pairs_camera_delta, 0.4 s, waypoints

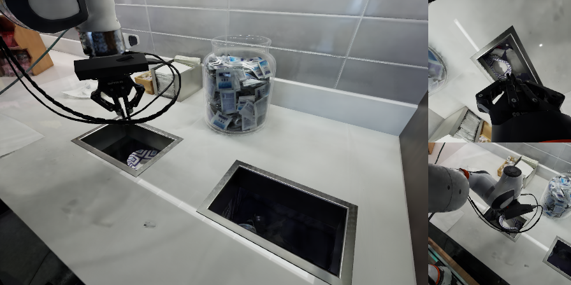R -240 -68 575, 2 80 60, -92 26 -30, 8. Camera 381, -1 -79 -61

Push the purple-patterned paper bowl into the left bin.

position x=-19 y=-52 z=-72 rotation rx=-0.2 ry=+0.2 rz=-0.2 grip=+54
